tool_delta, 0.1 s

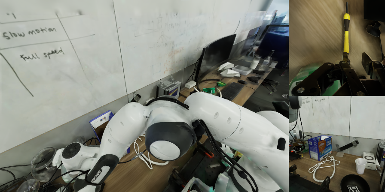R -371 788 243, -17 99 -1, 12 1 -99, 26. Camera 836, -2 60 80, 100 3 0

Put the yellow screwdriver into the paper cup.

R495492529498497496499
